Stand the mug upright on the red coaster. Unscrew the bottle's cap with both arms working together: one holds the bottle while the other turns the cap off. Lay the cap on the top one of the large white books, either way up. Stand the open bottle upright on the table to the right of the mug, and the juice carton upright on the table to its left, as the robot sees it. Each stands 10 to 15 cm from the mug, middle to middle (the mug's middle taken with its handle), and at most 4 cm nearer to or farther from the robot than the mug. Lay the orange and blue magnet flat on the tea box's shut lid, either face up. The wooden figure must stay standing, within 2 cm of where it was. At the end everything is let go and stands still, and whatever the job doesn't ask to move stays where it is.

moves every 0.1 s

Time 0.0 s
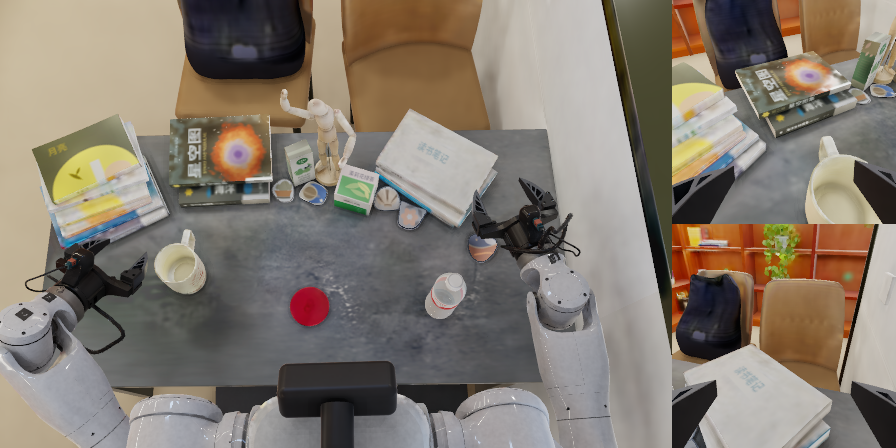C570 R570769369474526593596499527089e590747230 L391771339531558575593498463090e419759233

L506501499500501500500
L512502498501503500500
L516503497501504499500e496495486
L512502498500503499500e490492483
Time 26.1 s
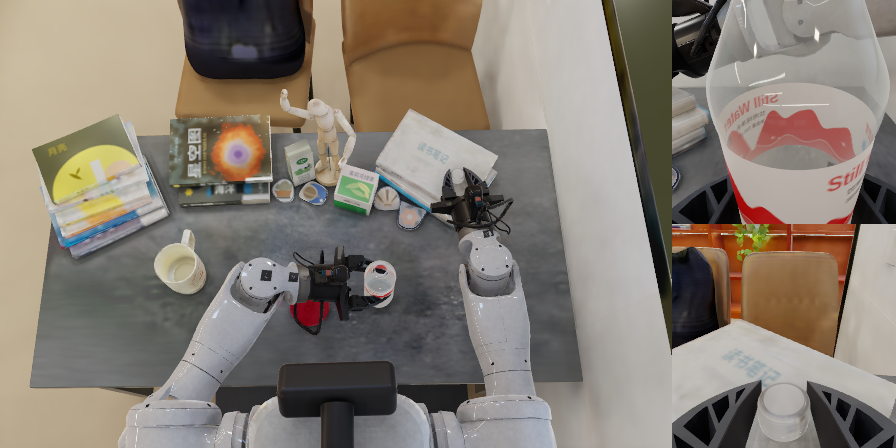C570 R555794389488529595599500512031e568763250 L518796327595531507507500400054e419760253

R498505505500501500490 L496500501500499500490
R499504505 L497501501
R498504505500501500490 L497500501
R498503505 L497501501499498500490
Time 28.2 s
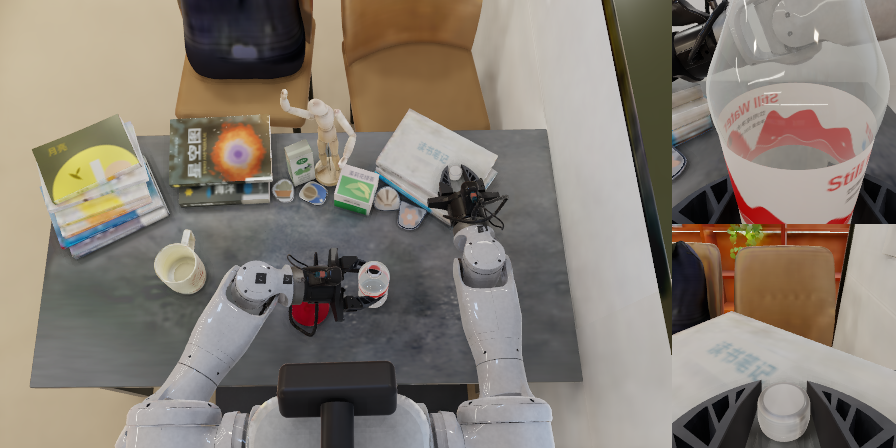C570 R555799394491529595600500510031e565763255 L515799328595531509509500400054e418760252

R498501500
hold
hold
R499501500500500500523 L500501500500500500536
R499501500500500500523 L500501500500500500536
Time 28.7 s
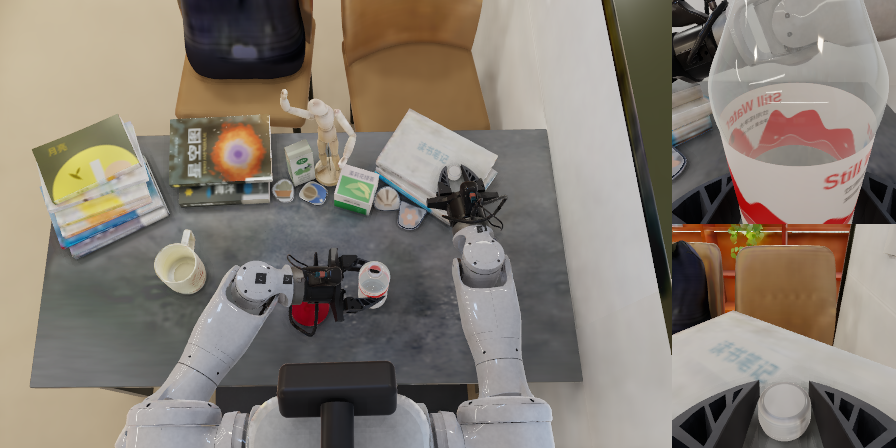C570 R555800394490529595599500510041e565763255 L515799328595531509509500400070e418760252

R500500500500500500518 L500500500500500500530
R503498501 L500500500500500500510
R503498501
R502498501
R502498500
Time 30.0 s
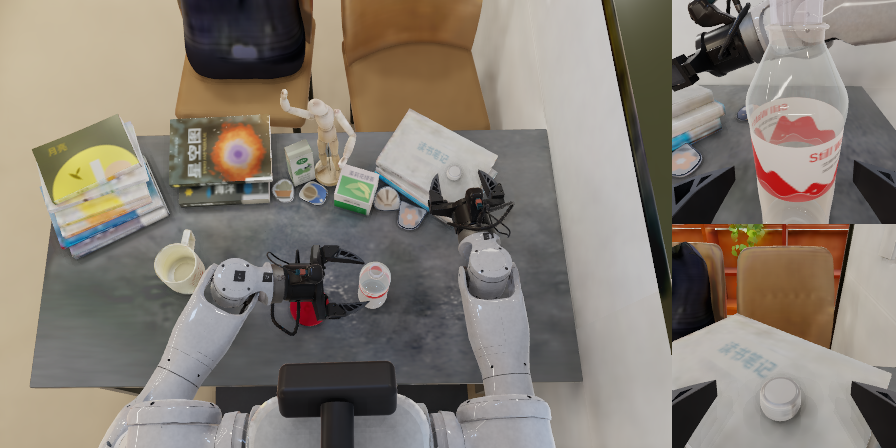C570 R557794387490532594599500510089e568763248 L506792327595531509510500400089e411757250

R503499489 L487493499
R504497489498499500500 L487493498
R504499490 L488493499
R503499492 L487495500500499502500
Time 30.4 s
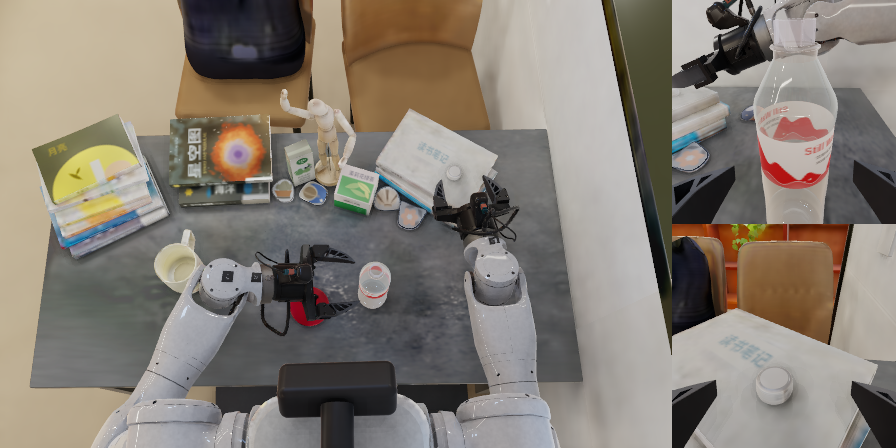C570 R558793383490534594599500511089e570762245 L501789327594531510510500401089e408756248

R502502491498500500500 L486497500500498502500
R503503491 L485496500500497502500
R503502492498499500500 L485497500499497502500
R502502492 L485496500500497502500
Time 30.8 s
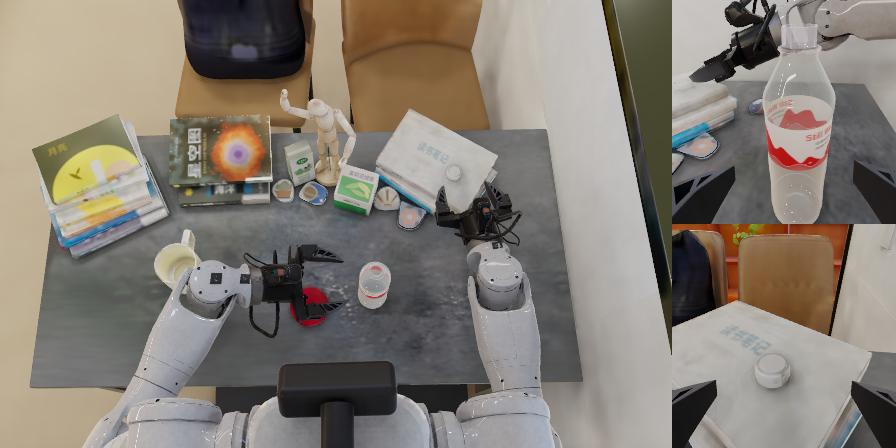C570 R559794380489536593599500512089e571761242 L495788327593534513514500401089e405754245

R503501492498500500500 L485497500500497502500
R503503491 L485497499499498502500
R503502492498499500500 L485497500499498502500
R502502495 L490498500e499499493
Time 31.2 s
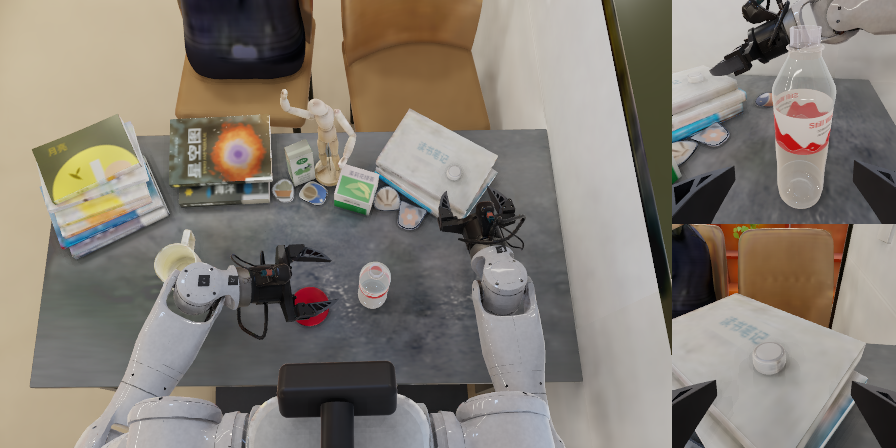C570 R561795378489539592599500512089e572760240 L490787327592536516517499401089e402751242

R502501495 L490499500500498502471e499499492
R502503492498500500500 L488498500500497502471
R503503491 L485498500500497502483
R503502492498499500500 L484499500499497502500
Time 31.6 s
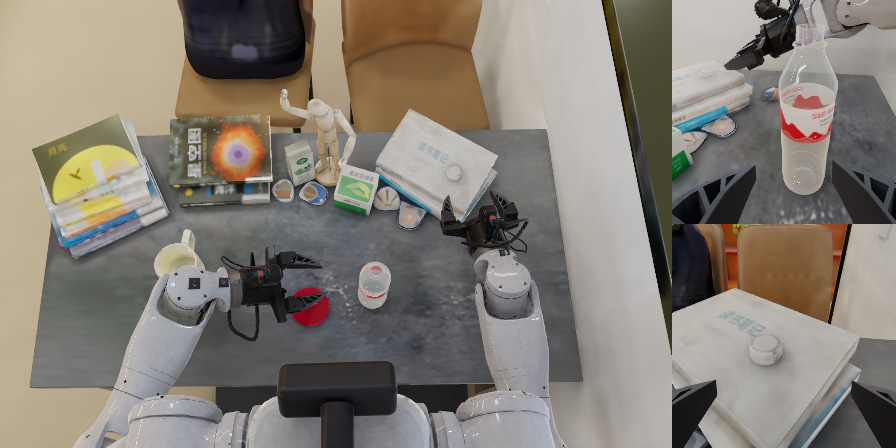C570 R562795375489540591599500513089e573760238 L485786327590539519521500402061e400750239

R503503492 L485499500499497503500
R503502492498500499500 L485498500500497503500
R502503492 L485498500500497502500
R503502492498500500500 L484499500499497502500
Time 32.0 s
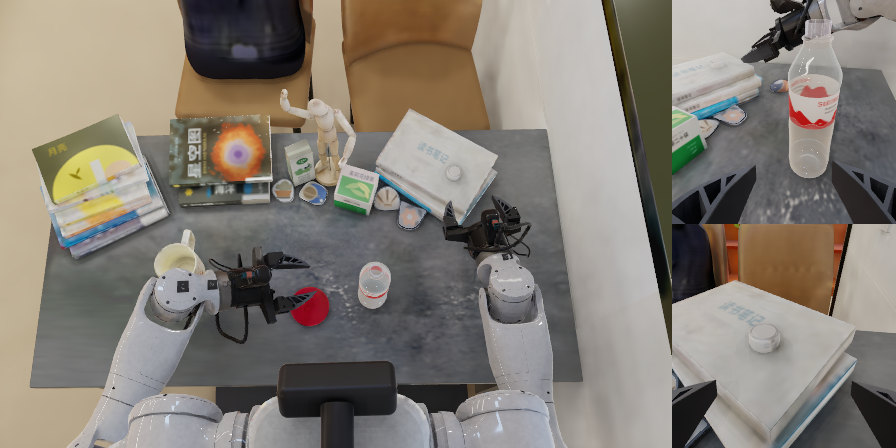C570 R563796372488543590599500513089e574759236 L479785327588542523525500403061e398748236

R503502494 L490499500
R502502495 L490499500500498502500
R502503493498499500500 L487499500500498502500
R502503492 L485500500499497502500
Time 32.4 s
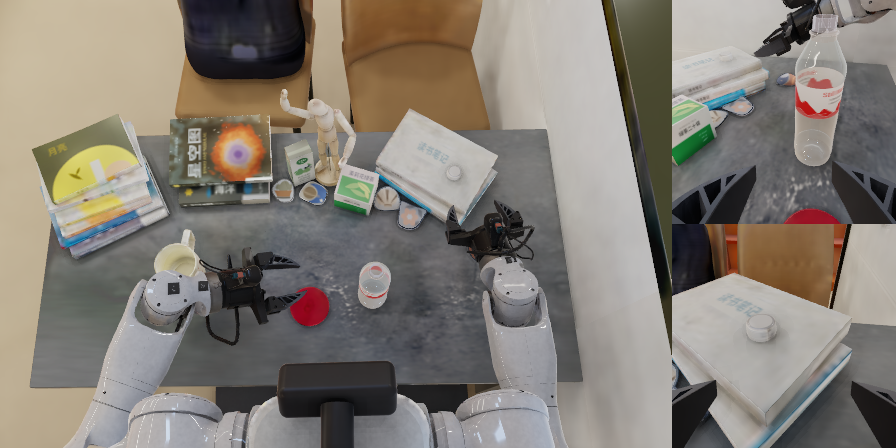C570 R564797370488544589599500513089e575758234 L474785327586544525528500404061e396745234

R503502492 L485500500499497502500
R502504492498499500500 L485500500500497502500
R503503492 L484500500500497503500
R503502492 L485500500499497503500
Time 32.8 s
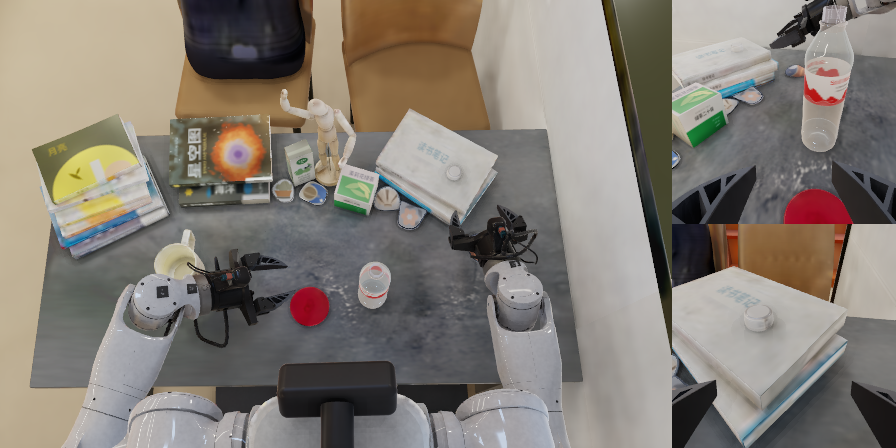C570 R566798367488546588599500514089e576757232 L468784327584547528532500405061e394743232

R503504492498500500500 L485500500499497502500
R501503495 L490500500
R501502495 L490500500500498502500
R502503493499499500500 L487500500499498502500
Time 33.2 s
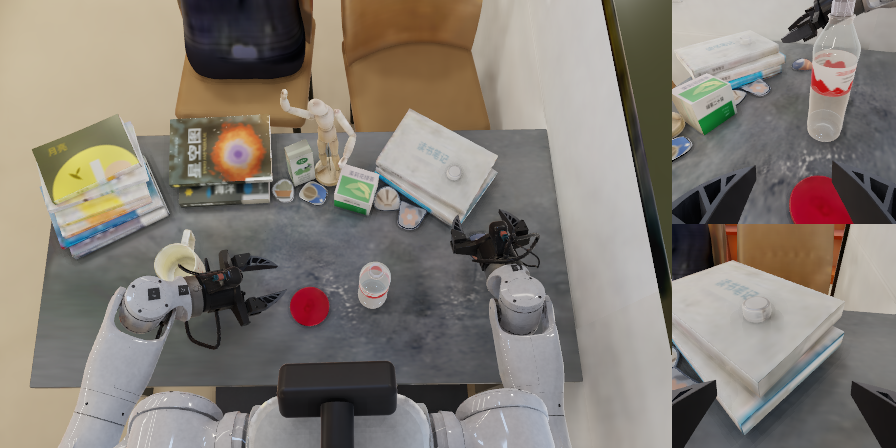C570 R567799365487547587599500514089e577756231 L464784327582549531535500406061e393741230

R503504492 L484500500499497502500e501498492
R503503492498500500500 L484501500499497503500e501498492
R502504492 L485501500499497503500
R503503493 L485501499500497502500
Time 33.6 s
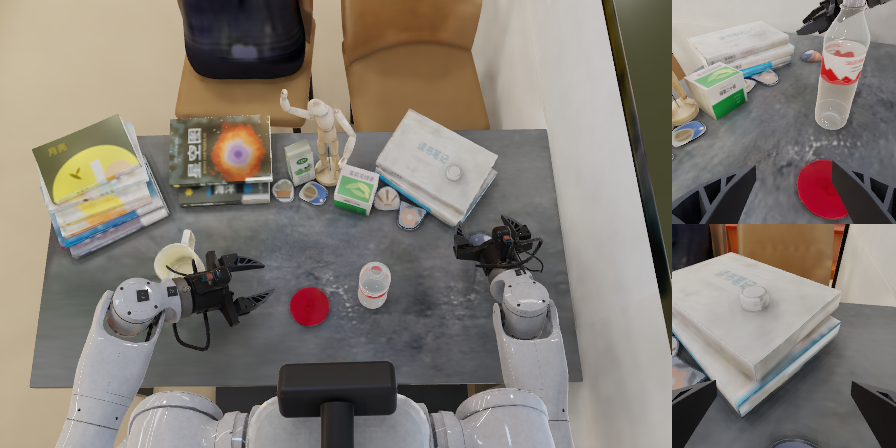C570 R568800362487549586599500515089e578755229 L457784327579552534539500408061e393740227

R503504492499499500500 L484501499500497502500
R502504492 L485501499499497502500
R501503495 L491500500
R501503494498500500500 L490500500499498502500
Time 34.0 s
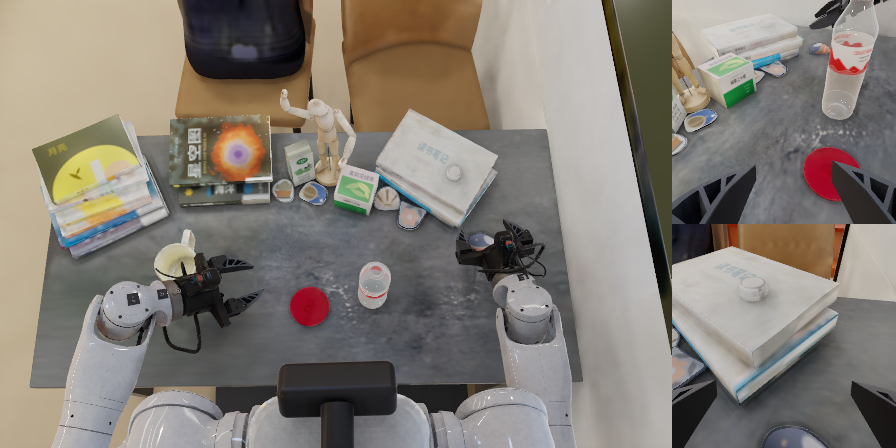C570 R569801360487550586599500515089e578754227 L452785327576554536542501409061e392738225

R502504493 L487500500499497502500
R503504493 L485500500500497502500
R502504493499499500500 L485500500499497503500
R503504492 L485500500499497503500
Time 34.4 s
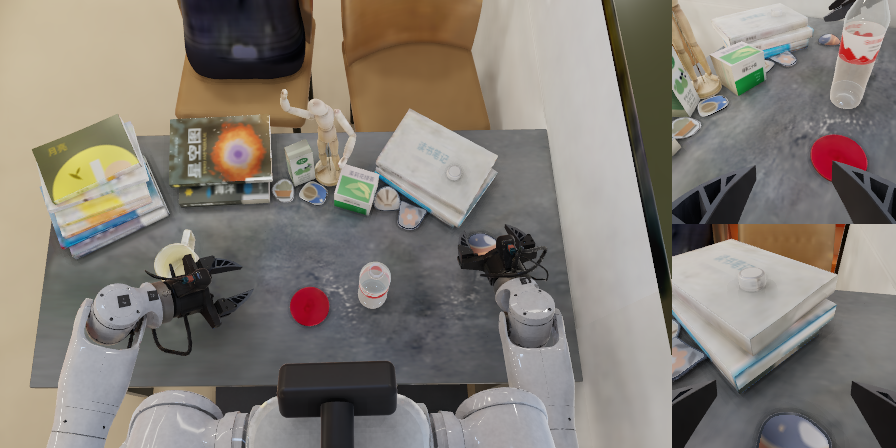C570 R570802358487551585599500516089e579753226 L447785327573557538546501411061e392737223

R503504492498499500500 L485500500500498502500
R502505492 L484500500500497502500
R502504493 L484501500499497503500
R501503495 L490501500
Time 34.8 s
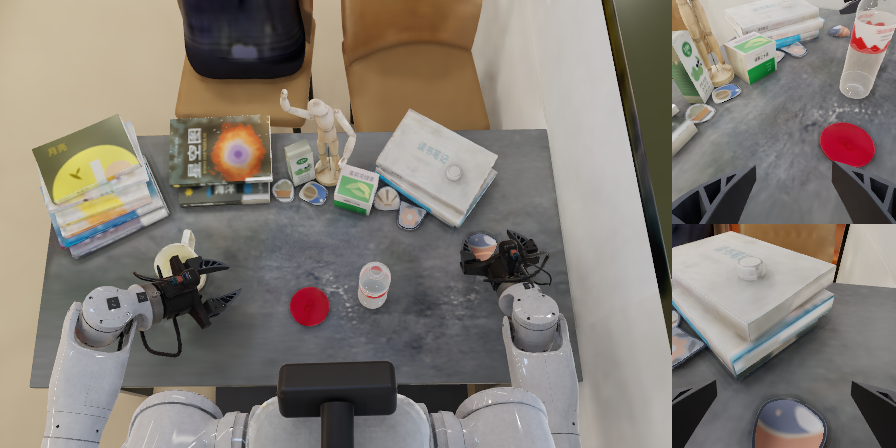C570 R571803355486552584599500517089e580752224 L441785327569559541549502413061e391735221

R502503495498500500500 L490500500500498502500
R502503494 L486500500499497502500
R502503494 L485501500499497502500
R502504493 L485501500499497502500
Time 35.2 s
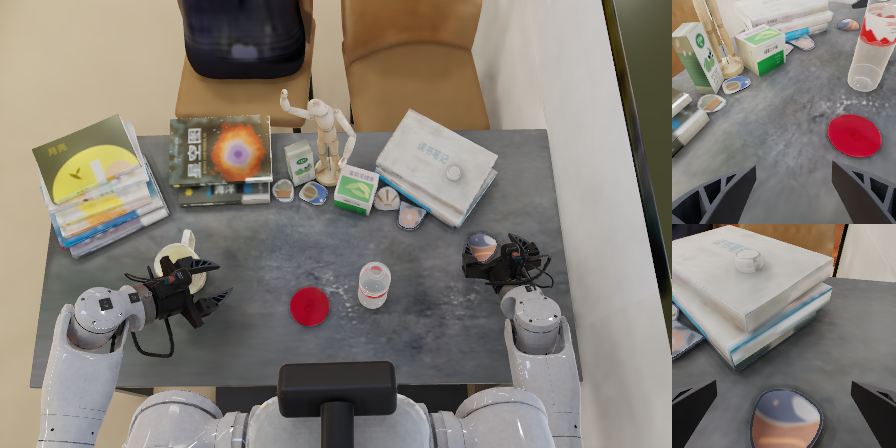C570 R572804353486554583599500517089e580751223 L436785327566561543552503415061e391734220

R502504493499499500500 L484501499499497502500
R502505493 L484501499499497503500
R503504494 L484501500499497503500
R502505493498500500500 L484501500499497503500e503502496
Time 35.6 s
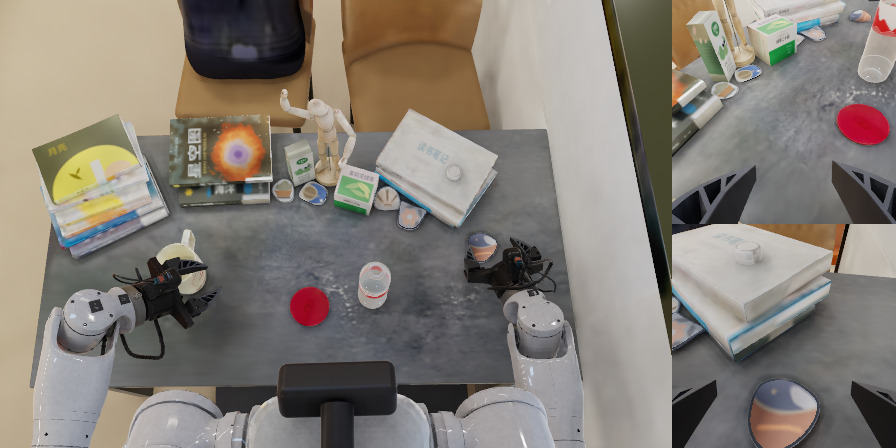C570 R573806351486554583598500517089e581751221 L430785327563564544556503417061e391733219

R501504495 L488501500e503503497
R501503496 L489501501500497501500
R501502495 L486501501500497502500
R501503495 L485501500499497502500
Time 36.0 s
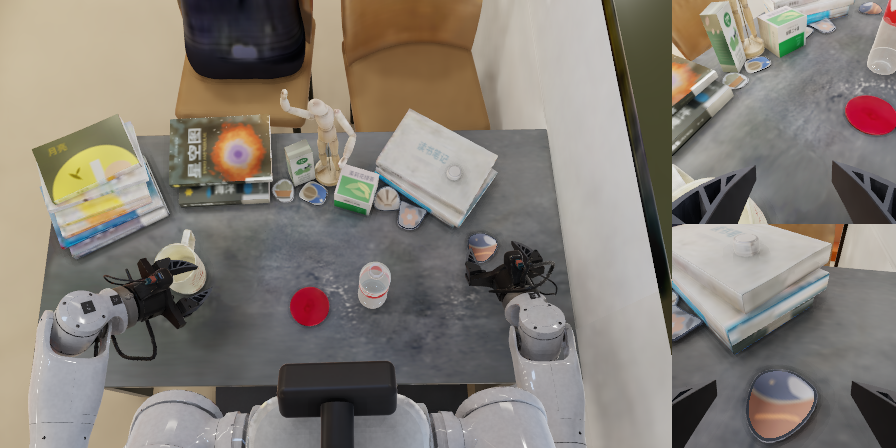C570 R574807350486555582598500517089e581750221 L425784327560565546558504419061e392733218

R501503496 L486501499499497502500
R501502496499500500500 L487501499499498502500
R501503495 L488502499499498502500
R501502496 L489502500
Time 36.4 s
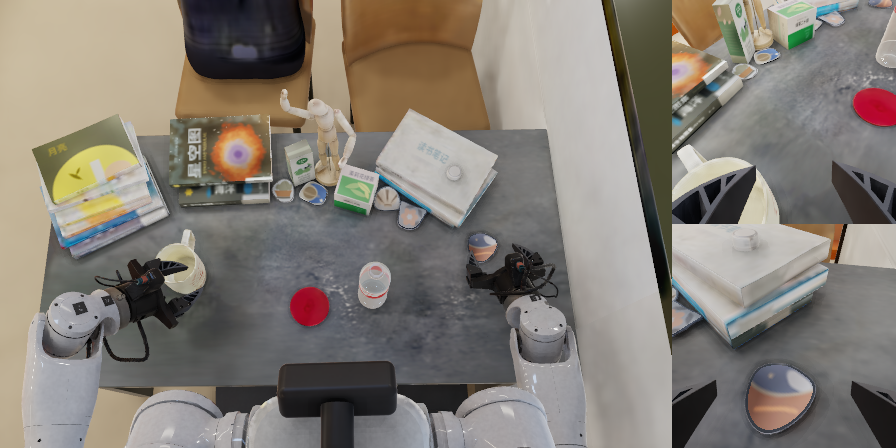C570 R575807349486556582598499517089e581749220 L421785327557567547560505420061e391733217

R501502497499499500500 L490501500500498502500
R501502497 L490501500
R501502497 L492501499500498502500
R500503497 L493501499
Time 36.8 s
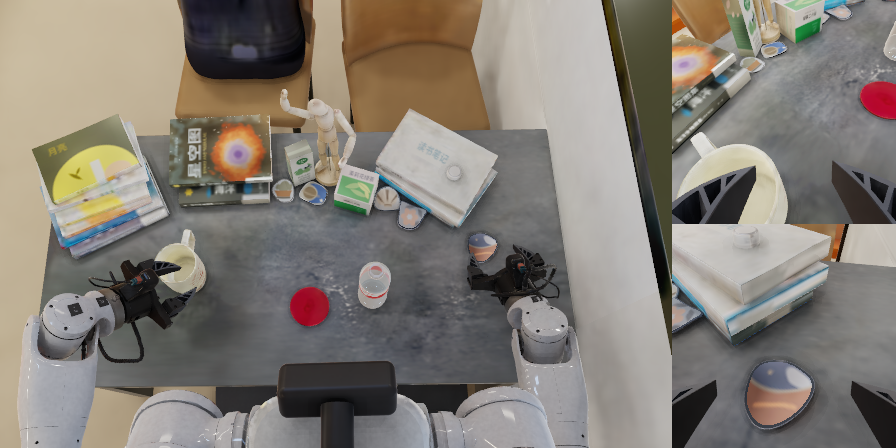C570 R575807348485556581598499518089e582749220 L418785327555568548562506422061e391732217

R500502497 L495501499
R500502497 L495501500499499501500
R501502497 L494501500
R501502497 L493500500
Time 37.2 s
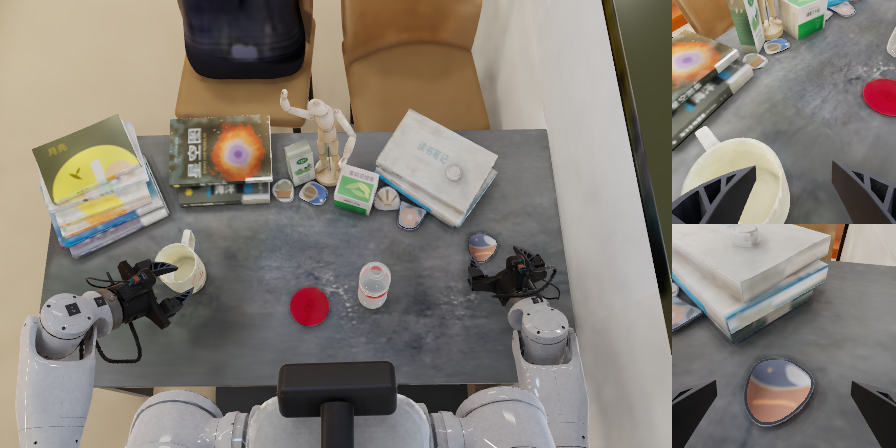C570 R575808347485556581598499518089e582749219 L416785327554569549563506422061e391732217

R501503496 L493500500500499501500
R500502497499500501500 L494500500
R500502497 L494501499500498501500
R501502497 L493501500
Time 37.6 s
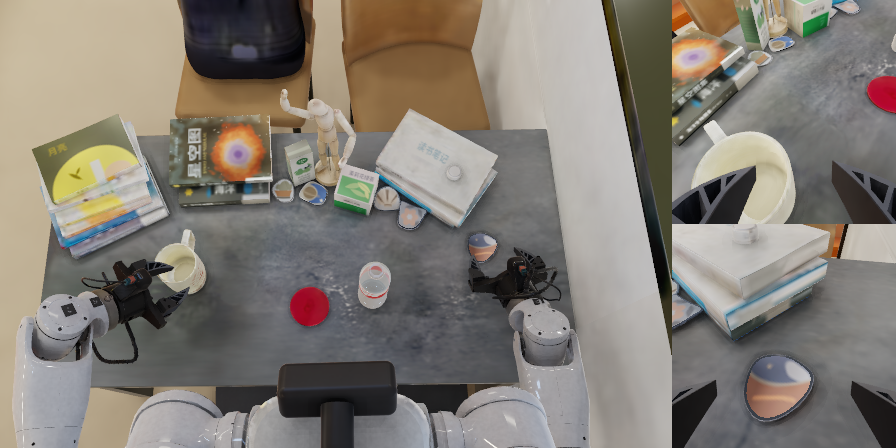C570 R575808347485556581598500518089e582749219 L414785327553569549564506423061e391732216

R501503496 L494501499499499501500
R501503496499500500500 L494501500499499502500
R501502497 L494500500
R500501498 L496500500
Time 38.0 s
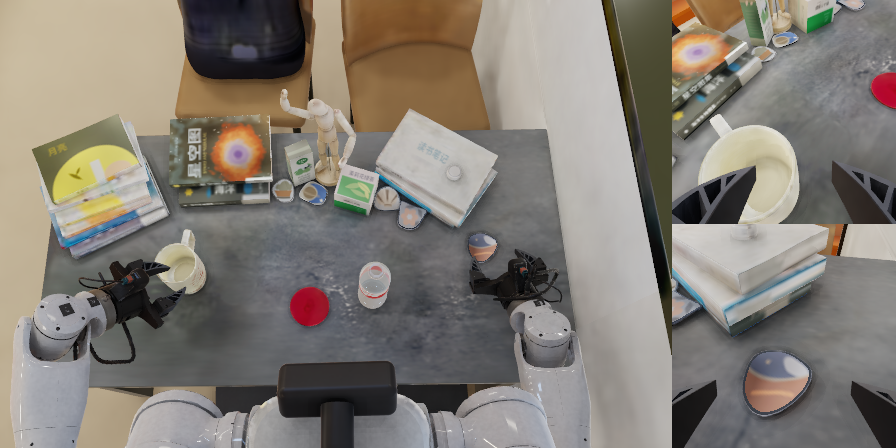C570 R576809346485557581598500518089e582748218 L412785327551570550565507424061e391731216

R500501498 L497500499
R499501498 L498501499
L498501499
hold
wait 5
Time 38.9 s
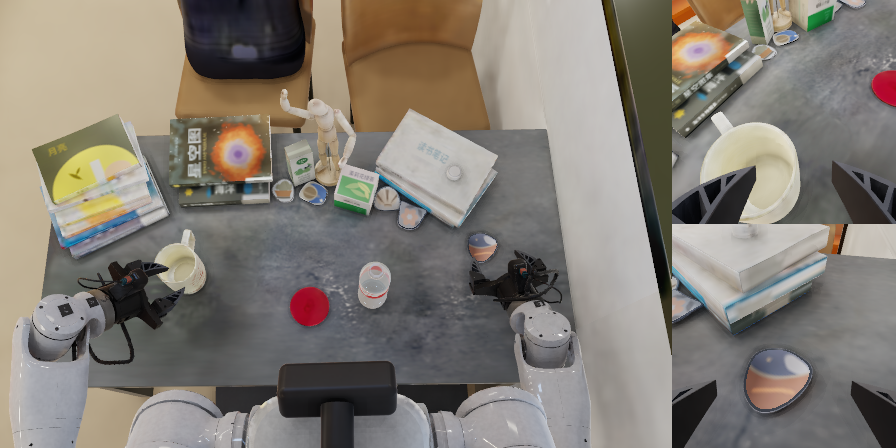C570 R576809345485557581598500518089e582748218 L412785327551571549565507424061e391731216

R499504504500500500495 L503505503500500500478
R498508508500500500495 L505509506500500500478
R497508510 L506509506500500500488
R497507510 L506508506
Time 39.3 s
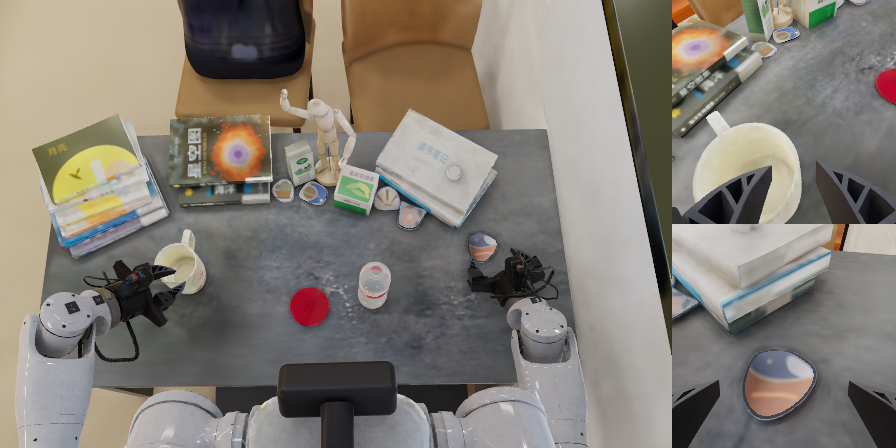C570 R575812348485557580598500519086e582750221 L413788329550571549565507424039e391732218

R497507510 L506509506
R497507509 L505509505
R497507508 L504508505
R498506507 L504506504
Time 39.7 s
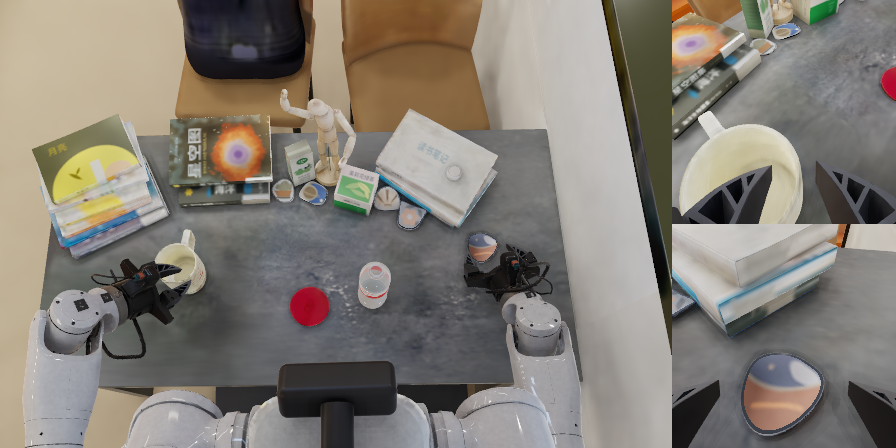C570 R574814351485557580598500519086e581752224 L415792330550571549565506424039e391734220

R499505507 L503505503
R499505506 L503505503
R498505505 L502505503
R498505505 L502505502
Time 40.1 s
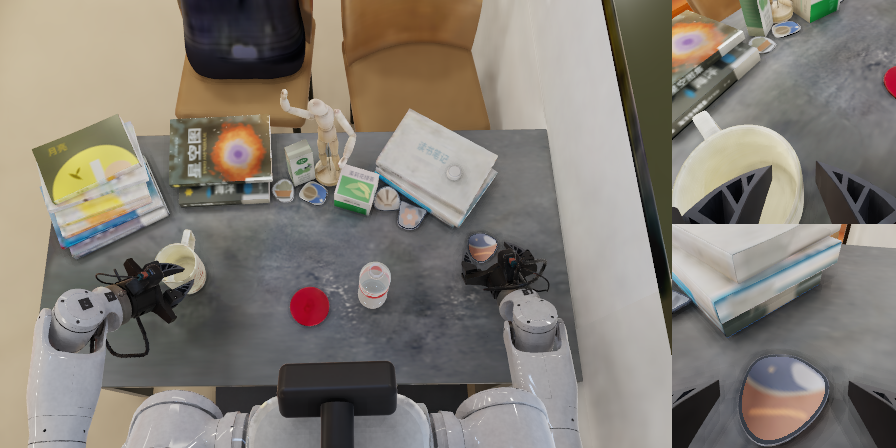C570 R573817353485557580598500519086e580753226 L415794331551571549565507424039e391734221

R499504505 L502505502
R499504505 L502504502
R499504504 L502503502
R499504504 L502504502
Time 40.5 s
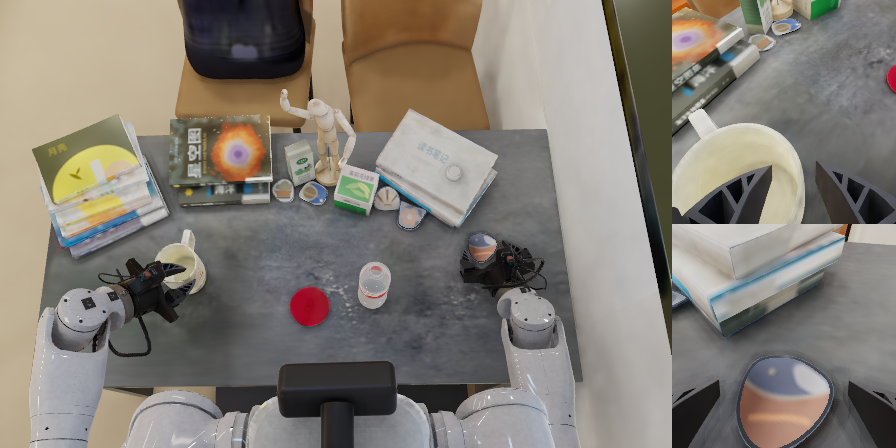C570 R573818354485557580598500518086e580754228 L416795332550571549565507424039e391735221

R500503504 L502504501
R499503503 L502504501
R499503503 L502504502
R499504503 L503504502
